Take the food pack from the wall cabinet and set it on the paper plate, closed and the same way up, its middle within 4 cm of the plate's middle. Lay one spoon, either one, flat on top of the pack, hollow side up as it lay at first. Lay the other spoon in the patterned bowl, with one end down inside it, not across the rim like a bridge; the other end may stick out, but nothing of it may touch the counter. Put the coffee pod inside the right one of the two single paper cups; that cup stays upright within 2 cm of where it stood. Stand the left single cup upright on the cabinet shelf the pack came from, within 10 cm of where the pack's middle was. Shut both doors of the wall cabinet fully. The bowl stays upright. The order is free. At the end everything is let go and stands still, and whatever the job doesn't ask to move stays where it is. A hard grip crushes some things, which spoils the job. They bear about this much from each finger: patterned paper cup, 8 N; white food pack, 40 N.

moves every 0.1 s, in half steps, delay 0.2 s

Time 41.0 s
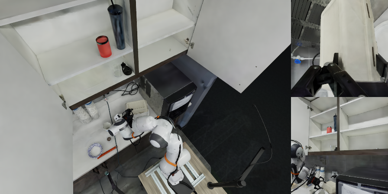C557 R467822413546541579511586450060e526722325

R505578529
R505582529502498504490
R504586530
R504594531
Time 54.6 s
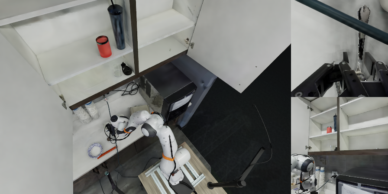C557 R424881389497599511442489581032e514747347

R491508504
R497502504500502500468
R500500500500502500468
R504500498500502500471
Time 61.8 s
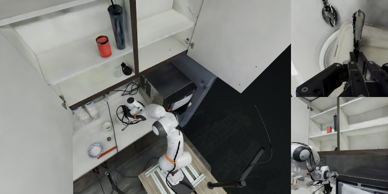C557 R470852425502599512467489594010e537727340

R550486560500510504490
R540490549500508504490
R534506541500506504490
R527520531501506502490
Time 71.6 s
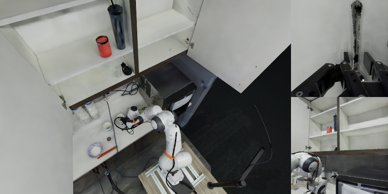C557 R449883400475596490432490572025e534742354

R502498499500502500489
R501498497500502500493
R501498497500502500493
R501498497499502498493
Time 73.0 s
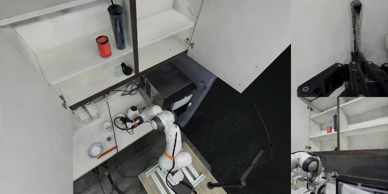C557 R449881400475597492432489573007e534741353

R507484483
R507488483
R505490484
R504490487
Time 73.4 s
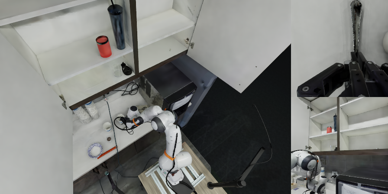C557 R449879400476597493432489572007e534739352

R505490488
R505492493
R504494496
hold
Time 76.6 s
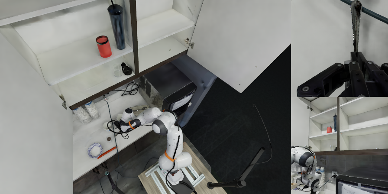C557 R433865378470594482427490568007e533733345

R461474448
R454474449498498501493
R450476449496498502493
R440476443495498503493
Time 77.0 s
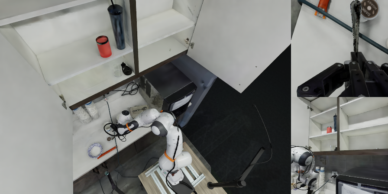C557 R426862369469593479425490565007e531732343

R451482455
R444486454494500501493
R437490451492500502493
R428492445490500503493
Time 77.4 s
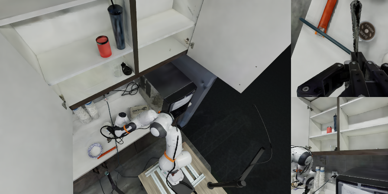C557 R419859360467591476423489563007e528732342

R437496455492502502493
R432502454490502503493
R429504453490502503493
R420506448488502504493
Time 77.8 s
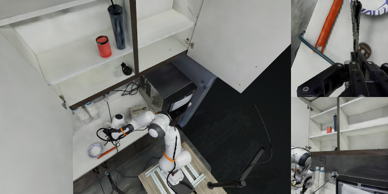C557 R409858352466590472421489561007e523734341

R432506458490502503493
R428508458488502504493
R425512457488502504493
R417514454487502504493
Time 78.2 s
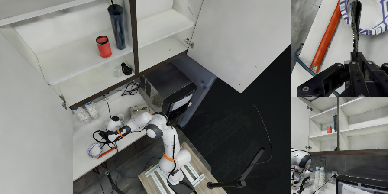C557 R401858345464588469421489560007e519737341

R429514462490502503493
R427516461490502503493
R423516458488502504493
R415518455488502504493
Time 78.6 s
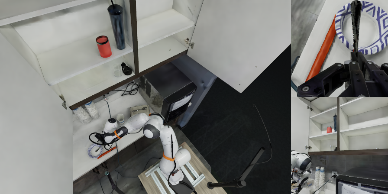C557 R391858338462585464420489559007e514742342

R428516464490502503493
R428518462490502503493
R424520460490502503493
R415520455488502504493
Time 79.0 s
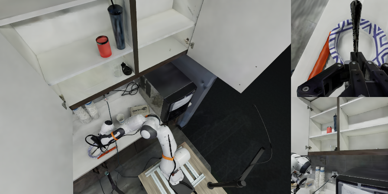C557 R382859331460582460420489558007e508748342

R432518467492502502493
R439532472492502502493
R447542479494502501493
R459540489
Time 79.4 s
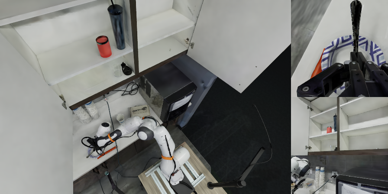C557 R372861324457579456419489558007e502754342

R469546496
R479548502
R485546505
R487538506
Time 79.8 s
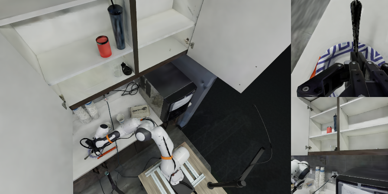C557 R368865321457577453420491559007e499760341

R489534505
R489530505
R490530507
R490530507
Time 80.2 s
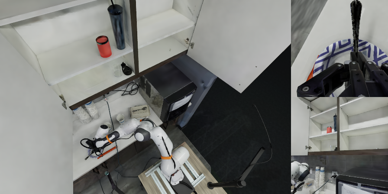C557 R367870321457577453420491559007e497764342

R490530507
R491528504
R491524504
R491520504
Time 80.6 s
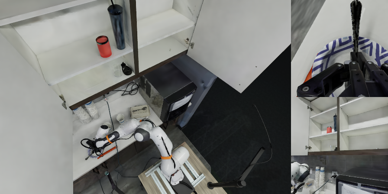C557 R367873322457577452420492559007e497766342

R489516505
R490514507
R490512507
R491510504503502501521
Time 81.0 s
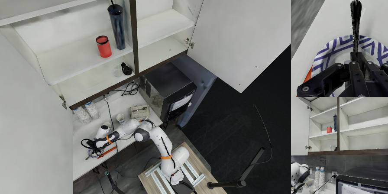C557 R367874322457577452419492559007e496767342

R492508502503502501521
R495504503500502500520
R499502503500502500511
hold
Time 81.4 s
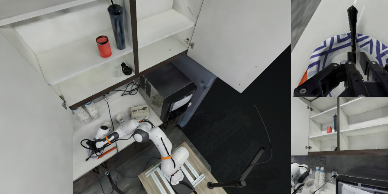C557 R366875322457577453420491559021e495767341

hold
hold
hold
hold
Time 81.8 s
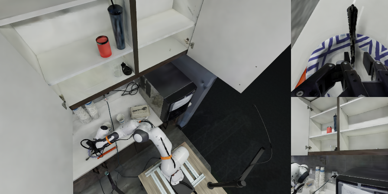C557 R366876323457577454420490559028e495768341

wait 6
R503500496
R503500496
hold
hold
hold
hold
hold
R506472508
R514448515502498499500
R536442536510496493540
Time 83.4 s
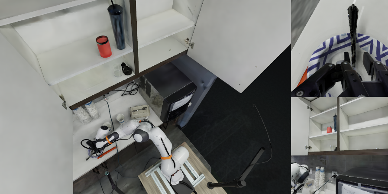C557 R366876322457577454420491559028e495767341

R557444552519492484540
R572454555522490478539
R585472563529488472530
R590484569532488470522
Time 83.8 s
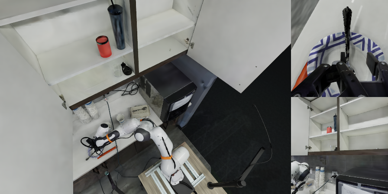C557 R368869327457579456420490559044e498762341

R586494564532488470513
R584492565534488470505
R584488565536486469500
R576484558535488471500
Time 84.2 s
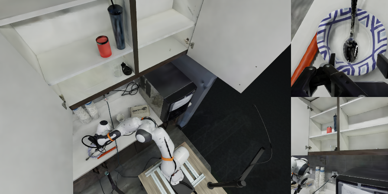C557 R378867337468588465416491554070e500753338

R577474560537488470500
R580468561537486470500
R573468553533488472500
R570478550531488473500
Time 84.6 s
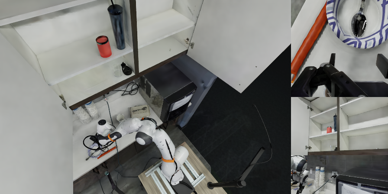C557 R388866345480595478412493548070e501746334

R565488546530490474500
R559496542527490478500
R550500538523492479500
R538506526517494485500
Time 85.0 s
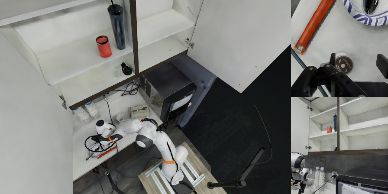C557 R396863352492599490410496543070e502741329

R527508518512496487500
R520510513509496491500
R514510511507498492500
R512512510507498492500
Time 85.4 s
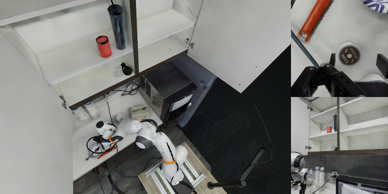C557 R400866355497600497409498541070e501741327

R507516510506498495500
R504516509506496495500
R503514510504496496500
R500510509505498497500
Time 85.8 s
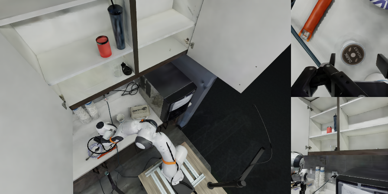C557 R402867355498600498409500541070e501741327

R498506510505498497500
R496504511505498497500
R496502509505498497500
R496502509505498497500
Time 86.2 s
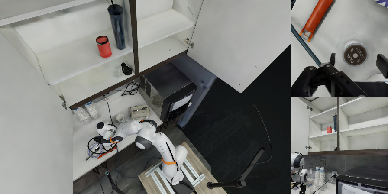C557 R402868355499600498409500541070e501741327

R495502507
R494500505
R494500505
R496500504
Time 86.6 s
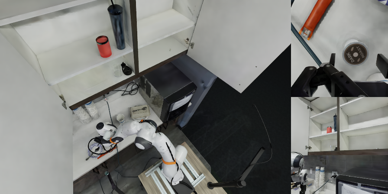C557 R403869356500600499408500540070e500741326

R499502503
hold
hold
hold
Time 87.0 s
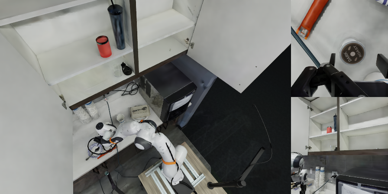C557 R402869357500600500408500540070e500742326

hold
hold
hold
R502512499
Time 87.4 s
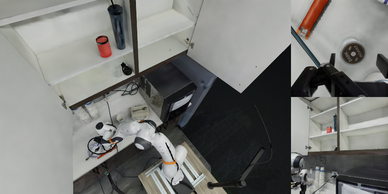C557 R402869357500600500408500540070e500742326

R502526499
R502536499
R500542500
R495534503
R491524504
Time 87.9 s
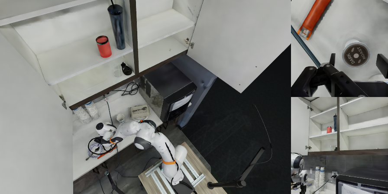C557 R403872356502600499408502540070e499743327

R487512504503500505500
R487506504503500505500
R488502504503500505500
R488502504503500505500
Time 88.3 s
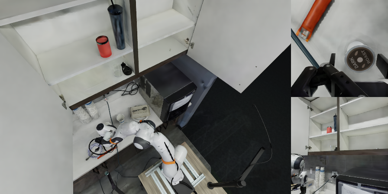C557 R403875356503600499408503540070e498745328

R491504504503500505500
R493504504
R496504502
hold
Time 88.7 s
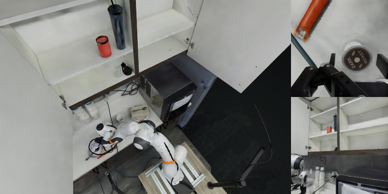C557 R402875357501600500408501539070e498745327

R502500499500500500470
R504498498500500500470
R504498498500500500473
R504498498500500500482
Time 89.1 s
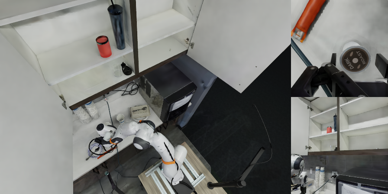C557 R402875357500600500408500540062e497746327

R504498498500500500490
R504498498500500500490
R504498498500500500490
R504498498
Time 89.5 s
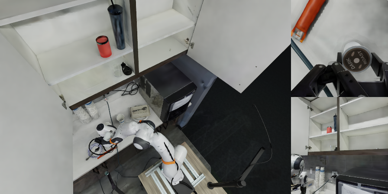C557 R402875357500600500408500540050e497746327

R504498498
R504498498
R504498498
R504484498
R504472498
R503460501
R502452499
R504462498
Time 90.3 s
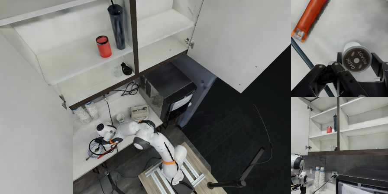C557 R402874357500600501408500539050e498745327

R507474496
R508484494
R508492494496500496490
R506492495496500496490
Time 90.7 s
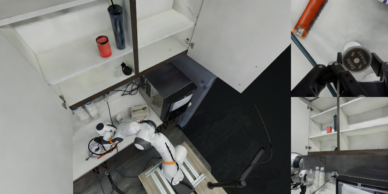C557 R401870357498600502408498539050e499742326

R506492495496502496490
R503492496
R498492496
R496494497
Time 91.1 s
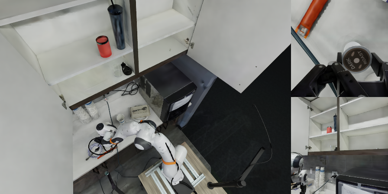C557 R403870357500600502408500539050e499742326

R495498498
R496500500
R496502502
R496504502
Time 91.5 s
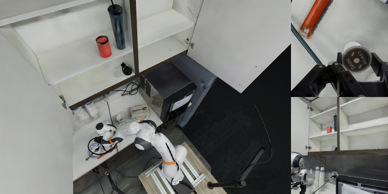C557 R402869356501600501409500540050e500741326

R496504502
R498504501
R497504499
R497504499
R497504499
R498504501
R498504501
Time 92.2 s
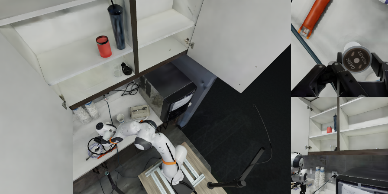C557 R402868356501600500408500540050e500741326

hold
hold
hold
hold
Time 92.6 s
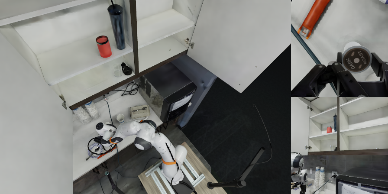C557 R402869356501600500408501540050e500742326

hold
R500476504
R499452507500504500490
R508418525500508500490
R521388541500512500490
R534390559502512499490
R546404569502512499490
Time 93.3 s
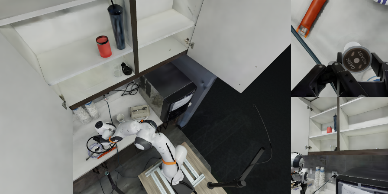C557 R401864359500600499409500542050e501741326

R551428571502510499490
R555452573501510497490
R557468574501510497490
R556474577501510497490
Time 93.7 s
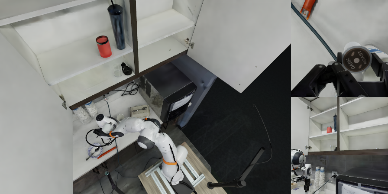C557 R405851369499600500412499547050e506735327

R555474580501508497490
R555474582501508497490
R551474575502508499490
R552474577502508499490
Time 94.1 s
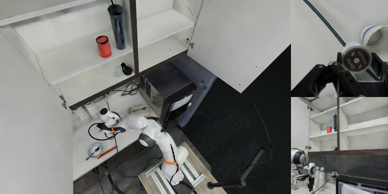C557 R412848381500600499414500551050e509734329

R552476577502510499490
R549478572501508497490
R550478573501508497490
R550480578501508497490
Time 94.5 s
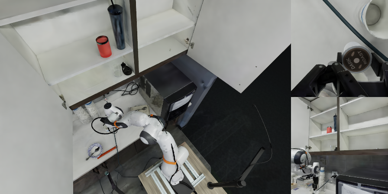C557 R420845395499600499417500555050e512734333

R546484573501508497490
R540498567501508497490
R532512560501508497490
R521516543502506499490
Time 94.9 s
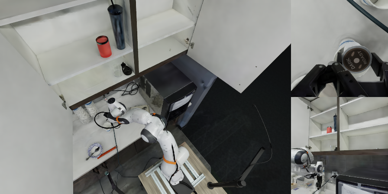C557 R426843405499600500418500558050e514735335

R512528528
R504532516
R499534512
R496528511
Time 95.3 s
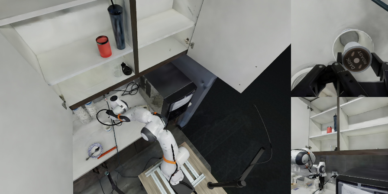C557 R430845410500600499420501560050e515736337

R496524513
R496520513
R496520513
R497520513
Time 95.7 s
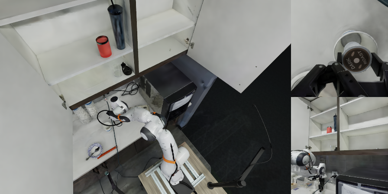C557 R430849410501600498420502560050e514738338

R498522514
R498518514
R497512513
R497506513
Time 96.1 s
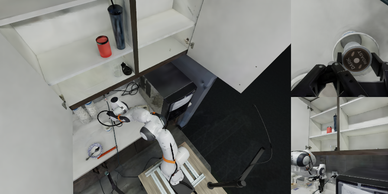C557 R430852410501600498420502560050e513739339

R497502513
R497500513
R497500513
R500500509
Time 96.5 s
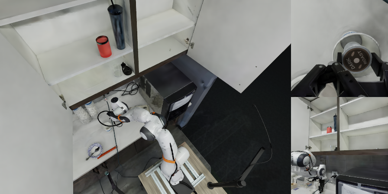C557 R429853410500600498420501560050e513740339

R500502504
hold
hold
hold
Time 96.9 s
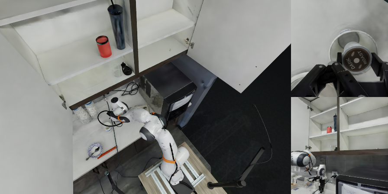C557 R429853412500600500420500560050e512740339

R504500498
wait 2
R503506496
R504512496
R504518496
R503520496
R502518499
